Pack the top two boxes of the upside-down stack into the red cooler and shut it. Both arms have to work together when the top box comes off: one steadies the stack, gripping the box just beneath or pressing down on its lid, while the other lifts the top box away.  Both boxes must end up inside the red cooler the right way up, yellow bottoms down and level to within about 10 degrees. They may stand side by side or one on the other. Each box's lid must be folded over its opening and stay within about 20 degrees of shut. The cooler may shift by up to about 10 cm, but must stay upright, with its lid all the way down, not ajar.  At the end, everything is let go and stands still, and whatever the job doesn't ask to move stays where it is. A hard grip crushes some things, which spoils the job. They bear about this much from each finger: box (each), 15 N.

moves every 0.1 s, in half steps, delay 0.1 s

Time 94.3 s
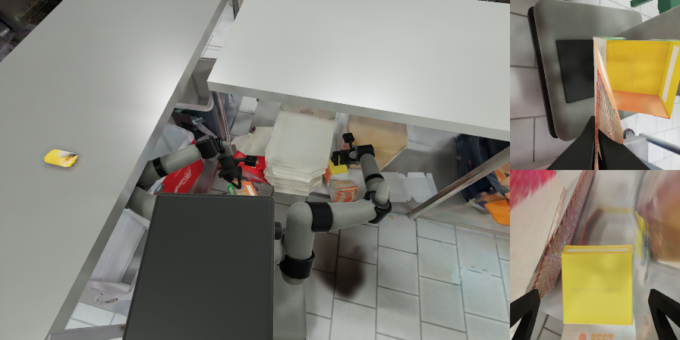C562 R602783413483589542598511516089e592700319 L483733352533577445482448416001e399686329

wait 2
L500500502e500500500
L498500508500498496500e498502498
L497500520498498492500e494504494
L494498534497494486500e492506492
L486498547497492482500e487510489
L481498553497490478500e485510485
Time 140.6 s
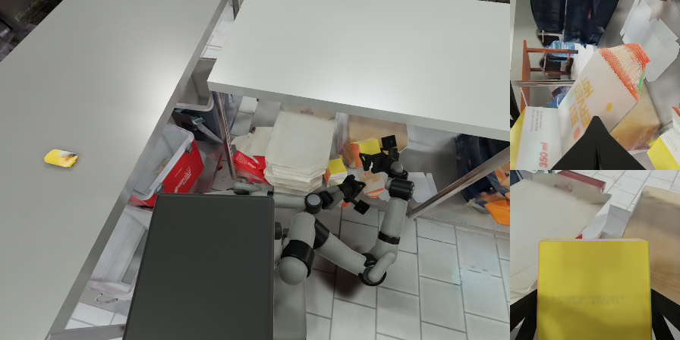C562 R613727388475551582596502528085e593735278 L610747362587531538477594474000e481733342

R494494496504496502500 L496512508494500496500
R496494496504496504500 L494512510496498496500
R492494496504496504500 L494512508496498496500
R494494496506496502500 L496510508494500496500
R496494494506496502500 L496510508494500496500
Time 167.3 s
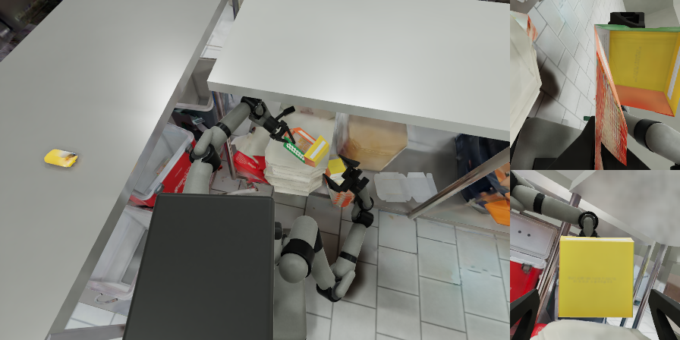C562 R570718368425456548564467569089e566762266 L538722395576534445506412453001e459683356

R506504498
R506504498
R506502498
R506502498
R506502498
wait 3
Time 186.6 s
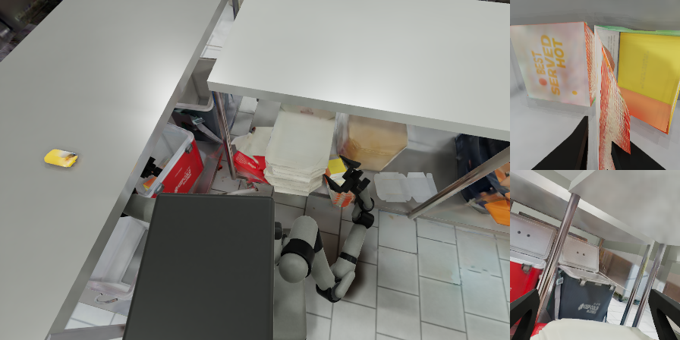C562 R571718368425455549564468569090e566762266 L372785399510598518456520412022e396693325

L500502496498500500529
L504504498498500500518
L502502498500500500507
L504502498
L504502500
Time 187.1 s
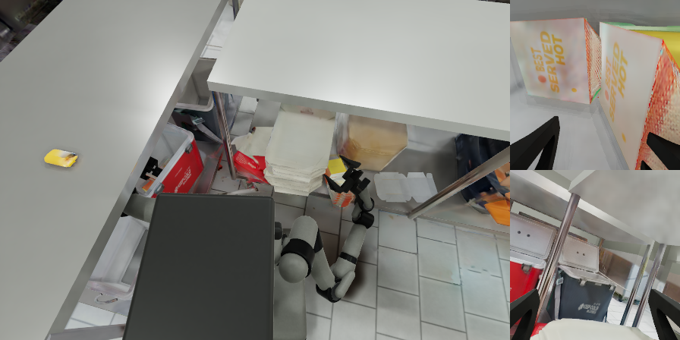C562 R571718368425455549564468569090e566762266 L372785399510598517456520412061e396693325

hold
L491500488494500502500
L485498479490502506500
L479496475486502509500
L479496471486502509500
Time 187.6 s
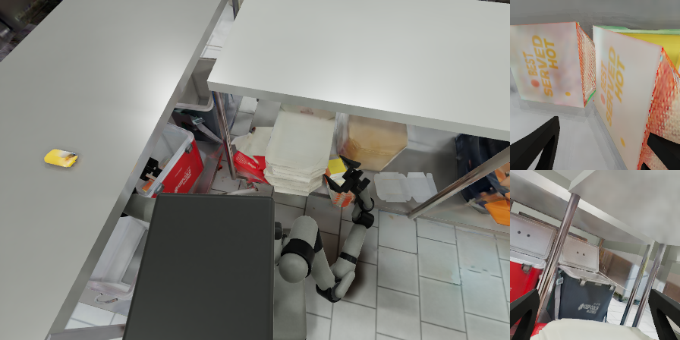C562 R571718368425455549564468569090e566762266 L371786396508599513456515412061e396693325

L481494477488502509500
L483494479490502508500
L483494481488502509500
L483494481488502509500
L487494485490504508500
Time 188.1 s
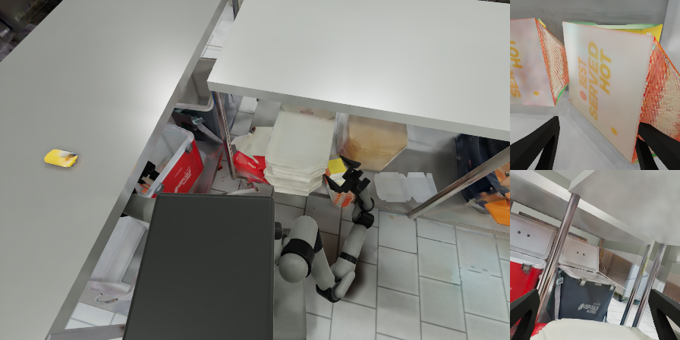C562 R571718368425455549564468569090e566762266 L367786390502600502454503411061e396692324

L487496485492502508500
L489496487492502506500
L494496492494502504500
L494496494494502506500
L492498494492502506500
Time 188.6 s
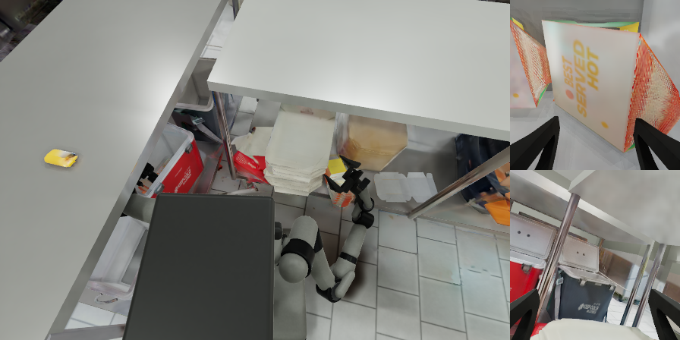C562 R571718368425455549564468569090e566762266 L365786387497600496453495412061e396691324

L492498490490502506500
L496500494490502506500
L496498494492502506500
L494498496492502506500
L492498494492502506500
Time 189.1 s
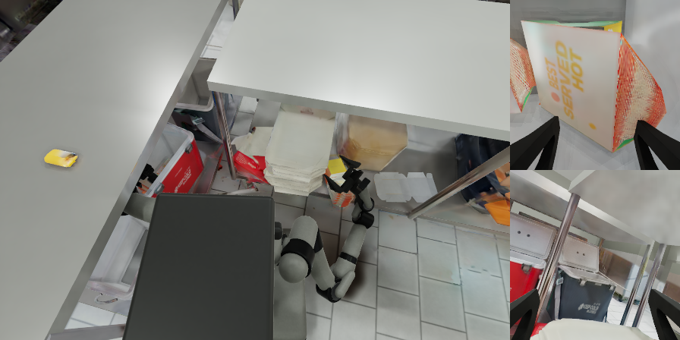C562 R571718368425456549564468569090e566762266 L364786384492599488452486413061e397691325

L496502496492502508500
L498504498490504508500
L500506498488504509500
L502506500488502509500
L500506498490502508500
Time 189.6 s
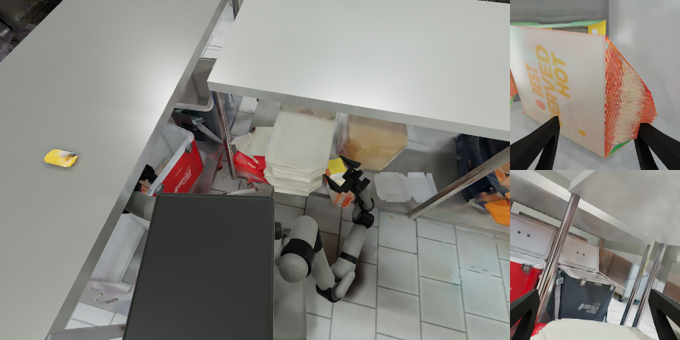C562 R571718368425456549564468569090e566762266 L363788382486597479451475416061e398692327

L496502500494502506500
L496498502
L496498502
L496498502
L496498500
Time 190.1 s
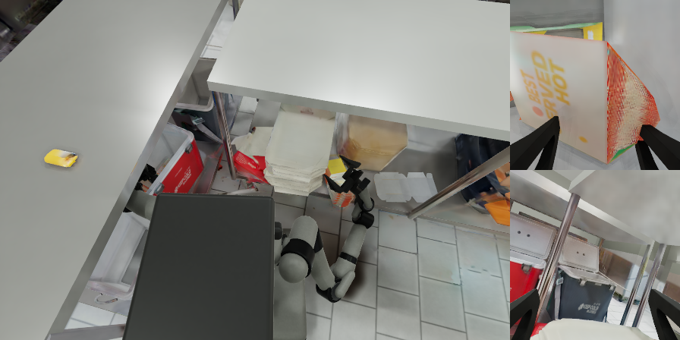C562 R571718368425456549564468569090e566762266 L363788382483596476451471418061e399693329

L498496502
hold
hold
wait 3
L500508498492500506500
L498514498487500511500
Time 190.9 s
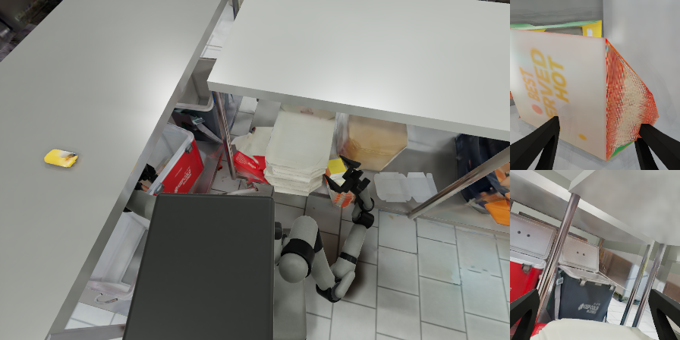C562 R571718368425456549564468569090e566762266 L363788382482595475452469418061e399693329

L502520500487500513500
L506518502489500511500
L500518496489498511500
L496518494489496511500
L496516496490496510500
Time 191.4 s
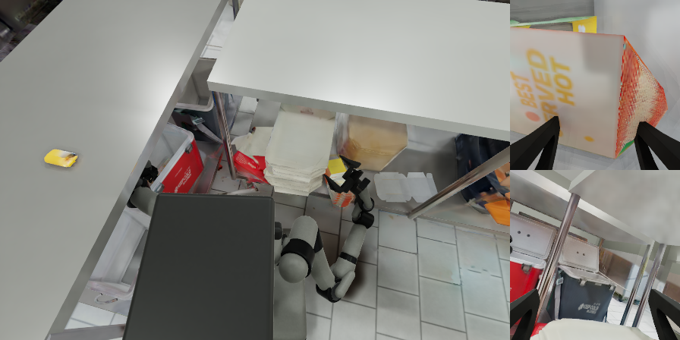C562 R571718368425456549564468569090e566762266 L362791382472590465456456422061e402697333

L498514496492498508500
L500514496492498508500
L498512496494498506500
L500512498494496504500
L500512496494494504500
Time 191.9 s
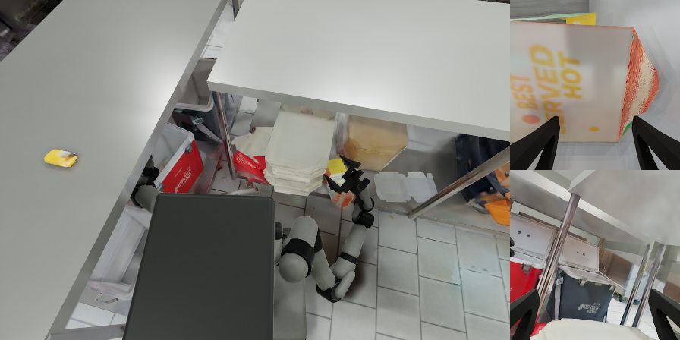C562 R571718368425456549564468569090e566762266 L361793382466585460461448424061e405700337

L500514494492496506500
L502518494492496506500
L502516496494494506500
L502516496494494506500
L500514496494496506500
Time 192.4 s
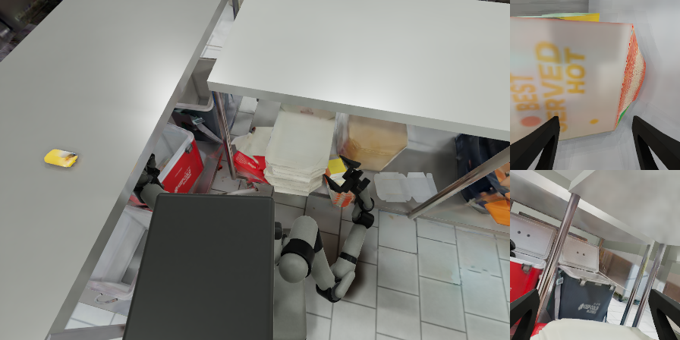C562 R571718368425456549564468569090e566762266 L361795382463581454467442425061e408703340

L502514496496496504500
L502510496
L500506496e508504508
L498504496e508502506
hold
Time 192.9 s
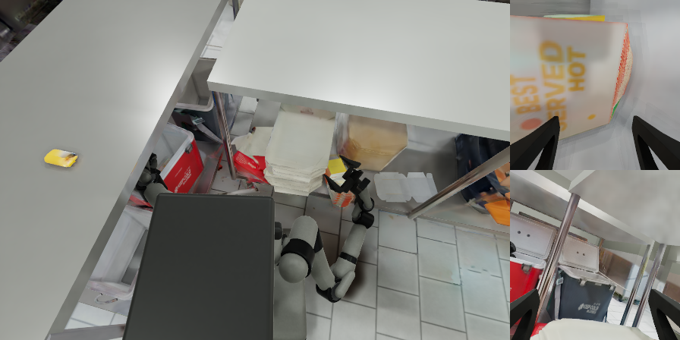C562 R571718368425456549564468569090e566762266 L361797381462578450472439426061e410705341

L504502504
hold
hold
hold
hold
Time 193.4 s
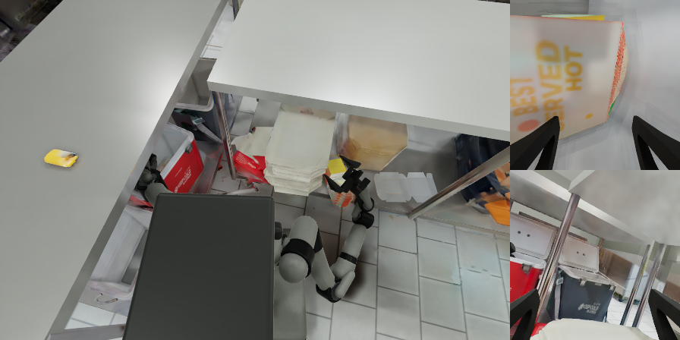C562 R571718368425456549564468569090e566762266 L360797381462578451472439426061e410705342

L504498504502500496500e498500500
L515492515506498490500e490496494
L528482535513498481500e479490485
L538466548521496475500e469482475
L537442558527496473500e460474468
L537416566531500470500e456470462
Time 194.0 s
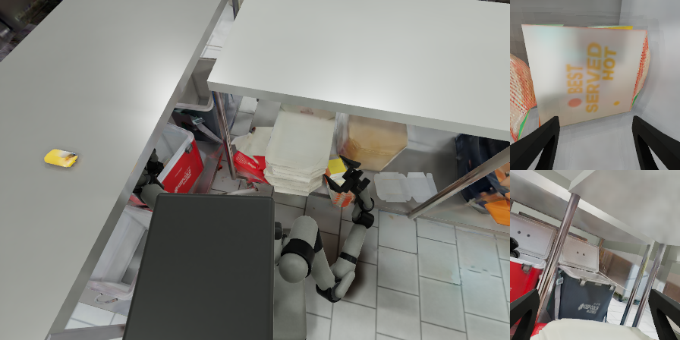C562 R571718368425456549564468569090e566762266 L368792391475589462464455419061e406703339

L536384574535504472500e456466456
L531360571537508476500e456462452
L529342559537512480500e460458450
L528336543535516486500e466458452
L527338529532518492500e472458453
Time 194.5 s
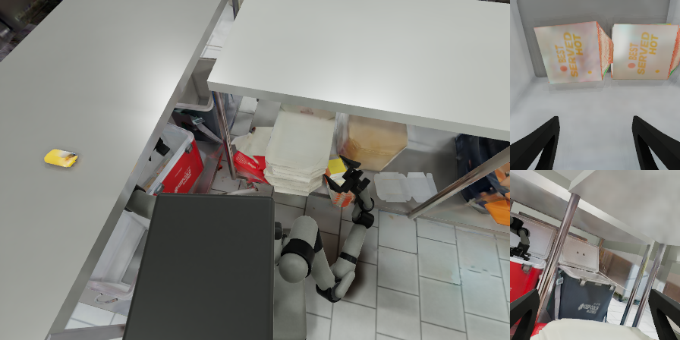C562 R571718368425456549564468569090e566762266 L380758410496600495450493413061e396694329

L529352515528520497500e478464459
L528378501520518499500e482470465
L522412493514514501500e489476473
L512454491506508504500e493486482
L502486494e498496492
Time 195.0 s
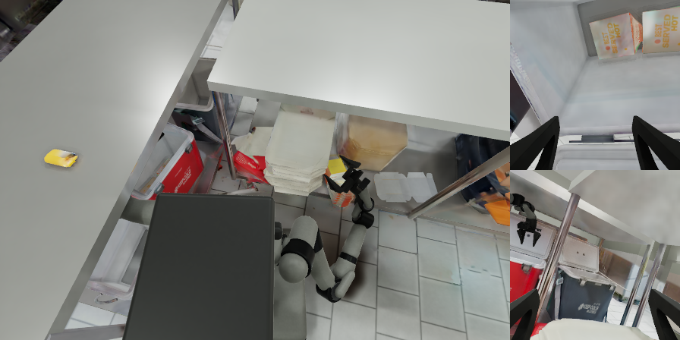C562 R571718368425456549564468569090e566762266 L388726413500599517438513423061e392686320

L498502494
L496504496
L496504496
L496504496
L496502498
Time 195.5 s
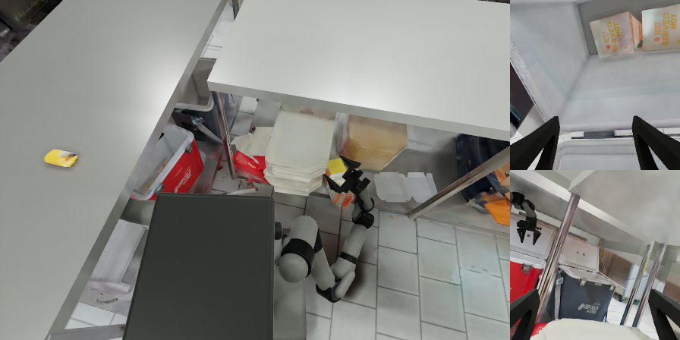C562 R571718368425456549564468569090e566762266 L388725413500599517437513423061e392685319

hold
hold
hold
hold
L500500500500500498500e500502500
L500500504502498496500e498506500
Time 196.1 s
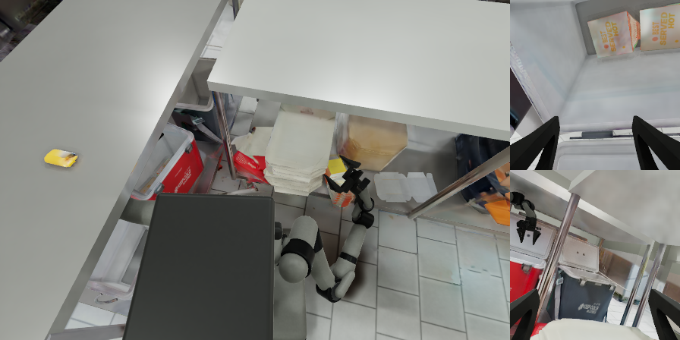C562 R571718368425456549564468569090e566762266 L388725413499599516437512423061e391686319

L498500510506492490500e496512500
L499502514507488486500e494518500
L499502518509486482500e494524500
L497500520511484477500e494530500
L493498522513482473500e492534498
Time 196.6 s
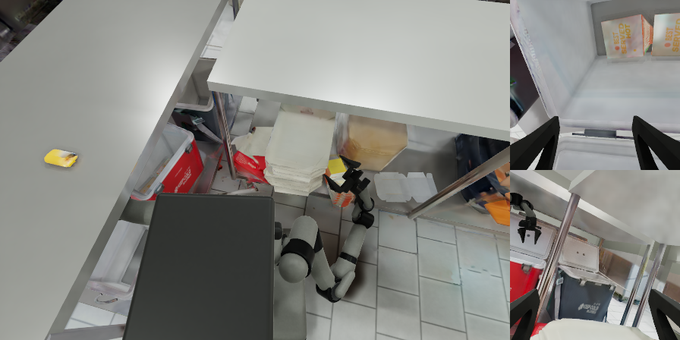C562 R571718368425456549564468569090e566762266 L387724415508597522445523420061e390690319

L487500521515478471500e492540496
L481500519515476469500e492544492
L471502513515474469500e491548488
L464498510517472469500e491550484
L458496504516470467500e491552480
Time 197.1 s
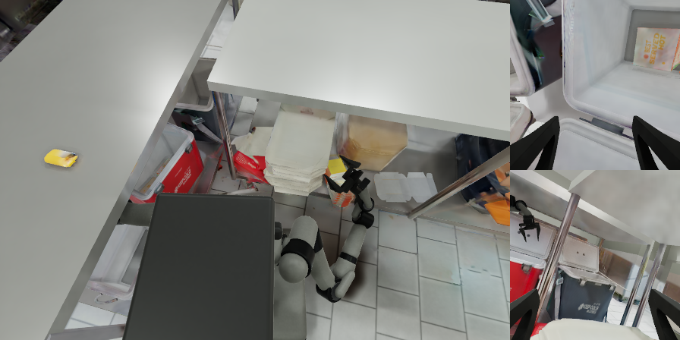C562 R571718368425456549564468569090e566762266 L381720420525589539470546416061e388699317

L454500496516470467500e493552476
L445496489516468467500e495554470
L439494479517468469500e496552466
L439492471517468471500e496550462
L436492463517468471500e498548458
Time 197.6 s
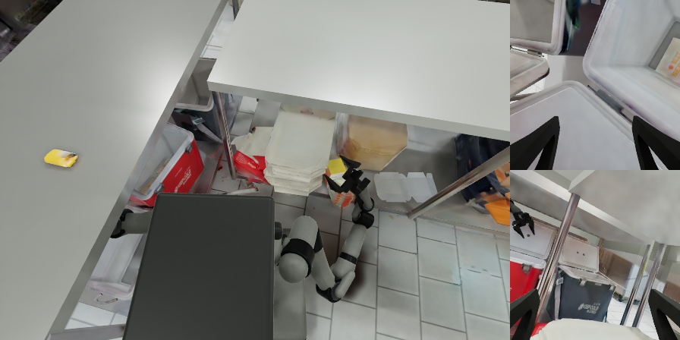C562 R571718368425456549564468569090e566762266 L367714417533572561508562422061e387711311

L436490455517470473500e500544454
L437488449517470475500e502540452
L439486445515470479500e504536452
L445484441513472481500e506532452
L453482440513476483500e506526452
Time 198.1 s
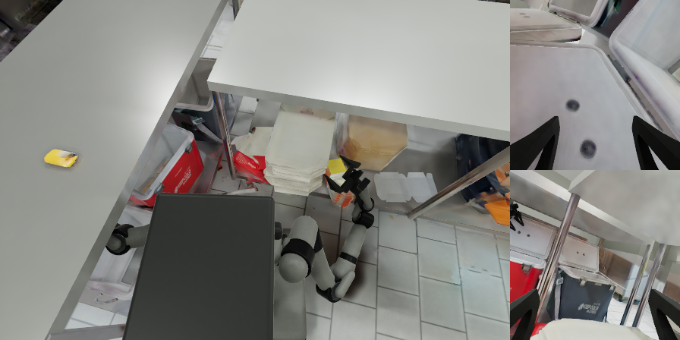C562 R571718368425456549564468569090e566762266 L352707405528554579540569439061e387720300

L457478440513478483500e506520454
L463482444511480485500e506518456
L469480447510482490500e506514460
L476480451510484492500e506510464
L482484459508488492500e507508470
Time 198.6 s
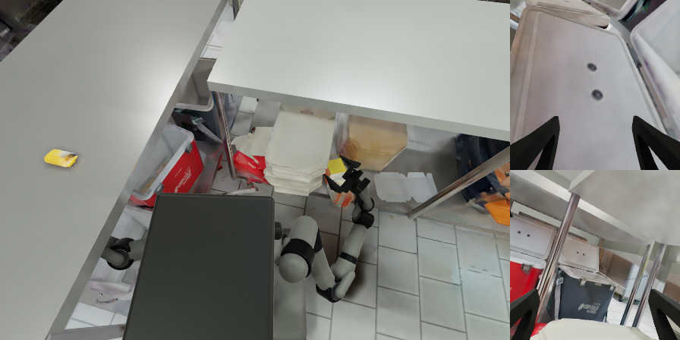C562 R571718368425456549564468569090e566762266 L342699390519541589557569456061e388724290

L486490467506490494500e505506476
L489492477504492496500e503504484
L493494486502496496500e502502490
Le500500496
hold
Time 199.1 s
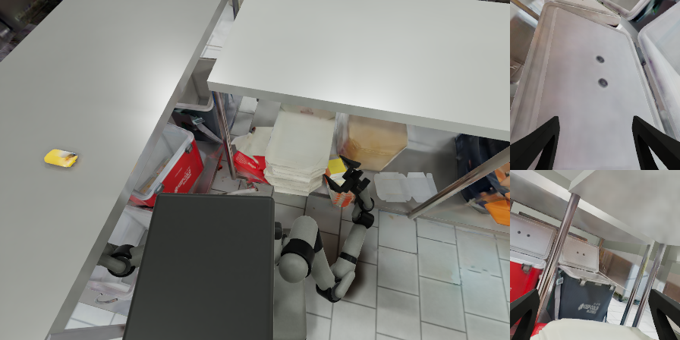C562 R571718368425456549564468569090e566762266 L340697384515537591562569462061e389726285

hold
hold
hold
L490500490502496496521
L481500483504494492521
L477500477504492490513
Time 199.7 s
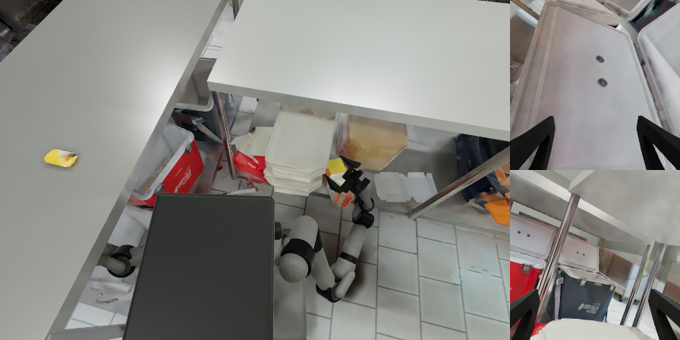C562 R571718368425456549564468569090e566762266 L340696383515537592563568462074e389726284

L475502473504490490500
L475500473504492490500
L477502475501492488500
L483504483502494492500
L483500485504496492500e502510506
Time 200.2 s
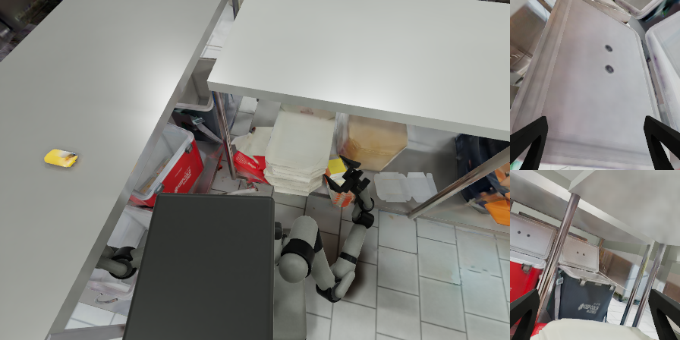C562 R571718368425456549564468569090e566762266 L334696378512534593571563468080e390727283

L477504485503494488500e502510508
L471504481503490486500
L471508483501490488500
L471508483501492488500
L469508489503492486500
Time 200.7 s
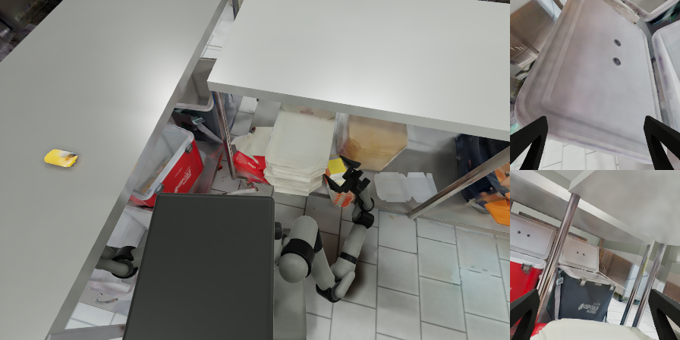C562 R571718368425456549564468569090e566762266 L329696374510530595578556474080e390728284

L470508495503492484500
L470510503503492484500
L470508503503490484500
L482500505504494490500
L482500505503494488500
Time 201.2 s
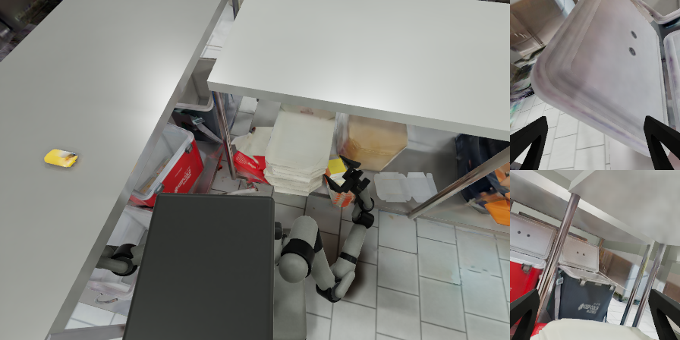C562 R571718368425456549564468569090e566762266 L322699373506527596587546481080e390727286

L474506505505492482500
L468510504505490478500
L480504503503494486500
L488498507505496480500
L493498512507498470500
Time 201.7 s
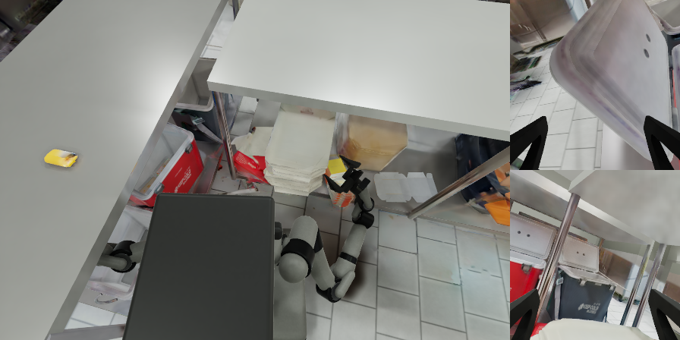C562 R571718368425456549564468569090e566762266 L317700373505523597593533487080e389726289

L493502516508496466500
L497498520509496470500
L499496518505498478500
L497500516501498488500
L499500516
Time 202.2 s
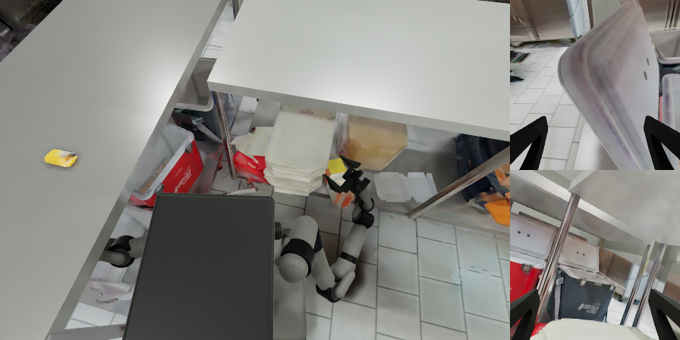C562 R571718368425456549564468569090e566762266 L316699376508517598599511490080e388724292

L503502520498498498500
L503502518
L503502518498498498500
L505500518
L505500516500498498500
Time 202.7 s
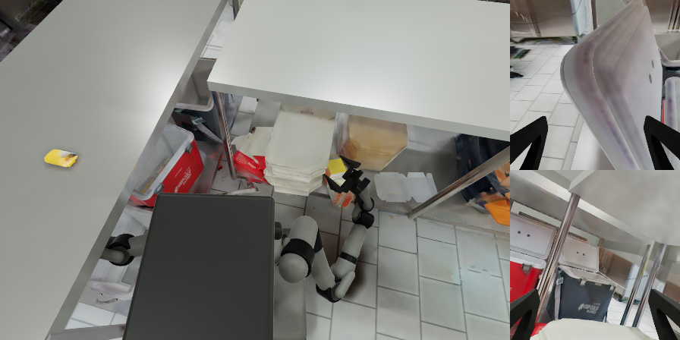C562 R571718368425456549564468569090e566762266 L316700379506517598599508492080e388723293

L505500516
L505502516
L503504514498498498500
L503502514
L505502514
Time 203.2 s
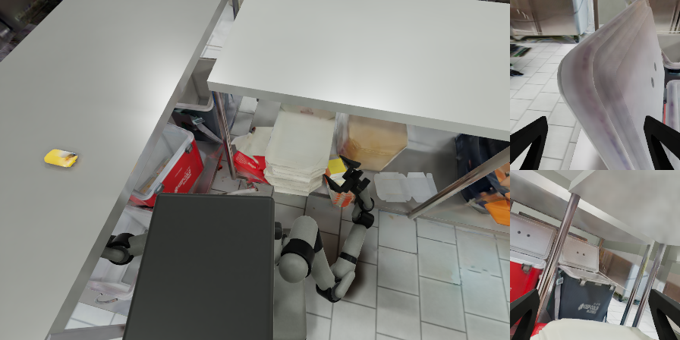C562 R571718368425456549564468569090e566762266 L316701382505518598600506494080e388723294

L505502516500500498500
L505500516
L503502516498498498500
L503500512
L504500510
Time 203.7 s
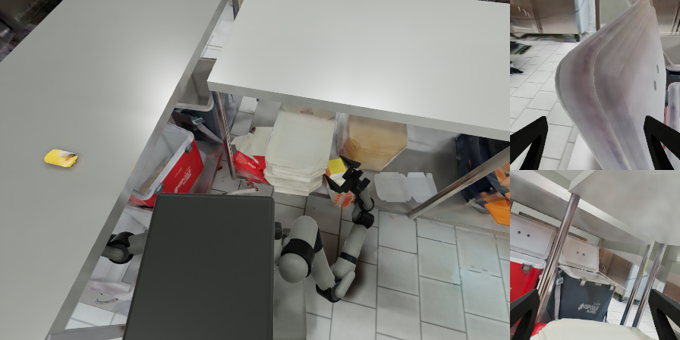C562 R571718368425456549564468569090e566762266 L316701384504518598600505495080e388722295

L504498508
L502500506
L504500506
L504500506
L502500504
hold
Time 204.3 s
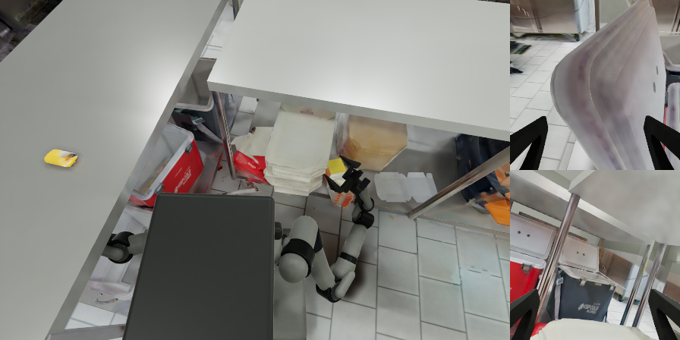C562 R571718368425456549564468569090e566762266 L317701385504519598600505495080e388722295

hold
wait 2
L510500506500500502500
L521500511500500506500
L529500515500502508500
L524504509500502506500
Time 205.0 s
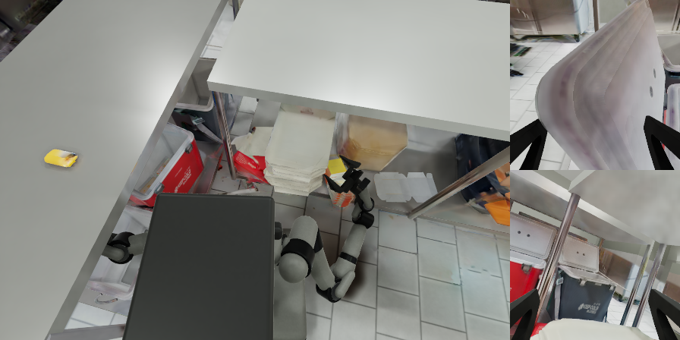C562 R571718368425456549564468569090e566762266 L319700387503519598600508495081e388723294

L533506512500504508500
L529506513500504506500
L532504504500508504500
L534502494500510506500
L540498490502512508500
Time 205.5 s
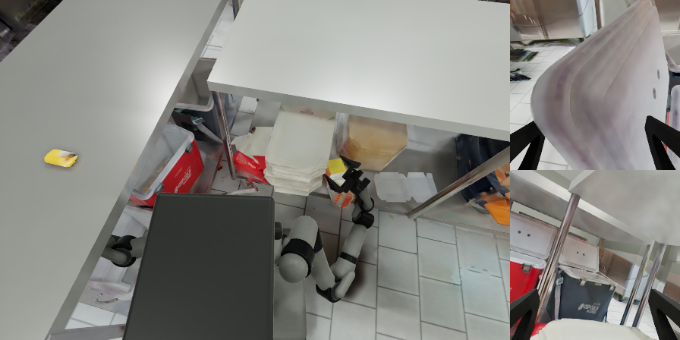C562 R571718368425456549564468569090e566762266 L323699387501517599599513497082e389727292

L539500488502512508500
L537500486500510508500
L535500486500510508500
L529500489500508506500
L529504489500508508500
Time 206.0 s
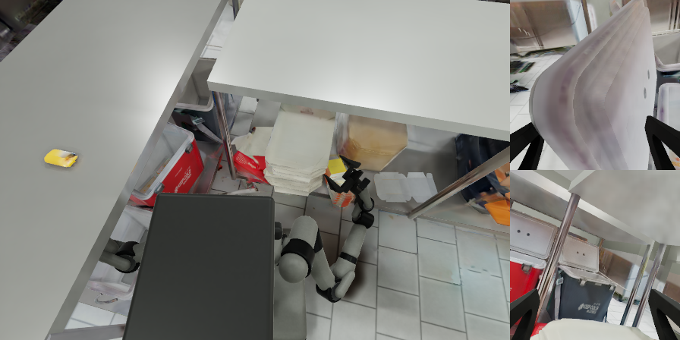C562 R571718368425456549564468569090e566762266 L329697384505514599598519492082e391731288

L531504486499508512500
L533508484497510514500
L531508484497508512500
L529506483499508512500
L525506485498506510500
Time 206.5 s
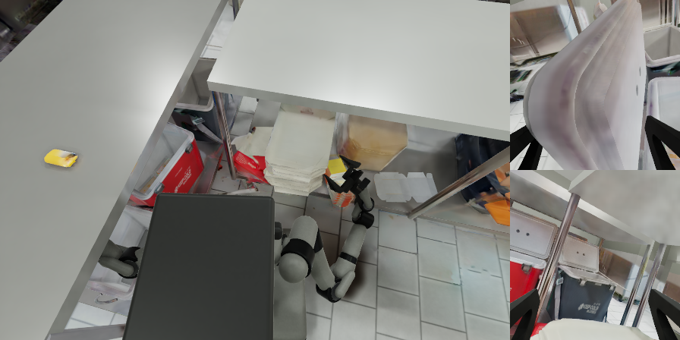C562 R571718368425456549564468569090e566762266 L336697381510514599595528487082e393734284

L523506483497508514500
L525504481497508520500
L525502479497508522500
L521502481497506516500
L519502481497506516500
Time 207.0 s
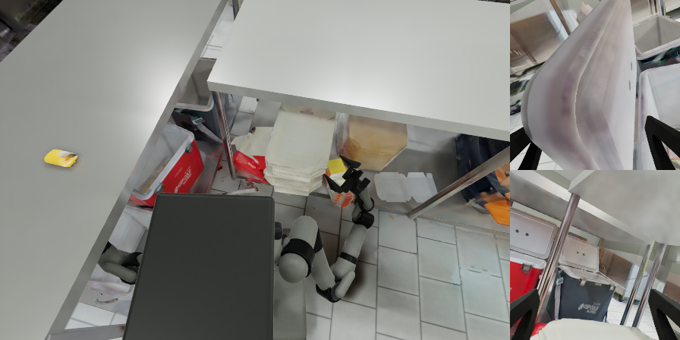C562 R571718368425456549564468569090e566762266 L343697378514516598589540481082e395736280

L521500479497508520500
L525498477497510522500
L517500481497508516500
L517510483497506514500
L519516483495506514500
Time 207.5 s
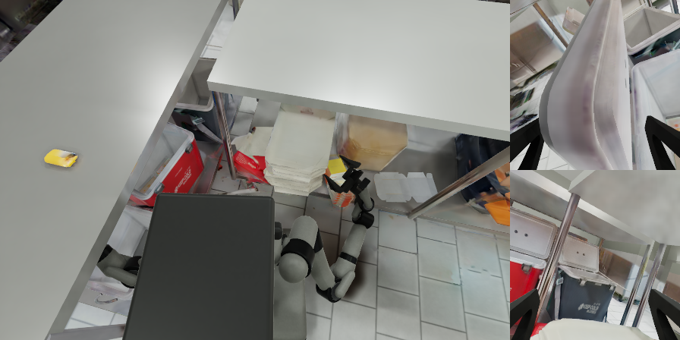C562 R571718368425456549564468569090e566762266 L348696374518519596581552474082e396737277

L521520479493508516500
L519518479493508516500e512516495
L509514482495504512500e512516501
L511514485496504508500
L513516487496506508500
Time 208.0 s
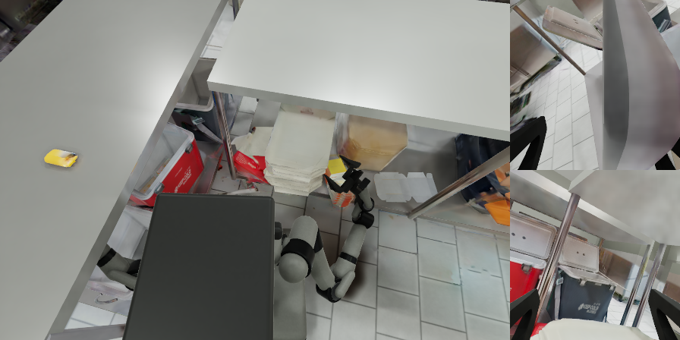C562 R571718368425456549564468569090e566762266 L353700371522526594573560467083e399740275

L517524487492508510500
L519526487492506510500
L517530487492506510500
L515526485492506510500
L513526487492506508500
